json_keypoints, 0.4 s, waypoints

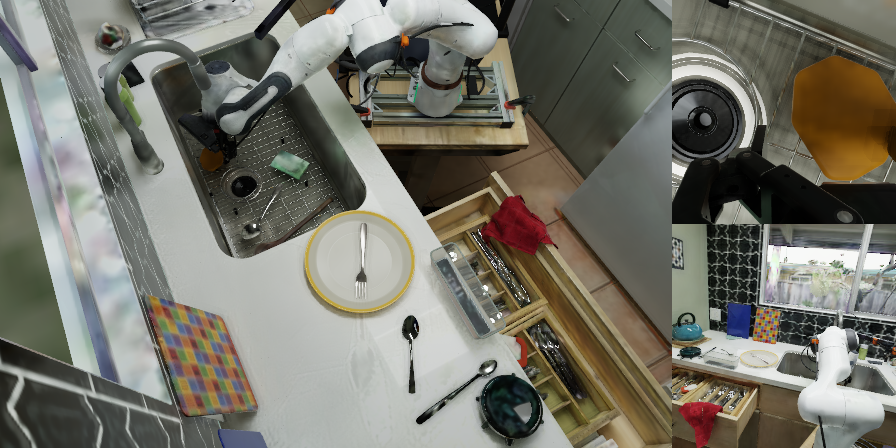R 209 -722 59, 17 -19 -97, -68 -74 3, 88. Camera 1115 -334 1382, -45 0 -89, -1 100 0
{"arm": {"points": [188.5, -699.2, 175.2, 245.1, -682.3, 57.7, 172.2, -761.5, 60.5]}}

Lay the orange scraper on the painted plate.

{"arm": {"points": [188.9, -712.1, 158.0, 232.6, -712.9, 41.2, 187.4, -763.6, 44.4]}}
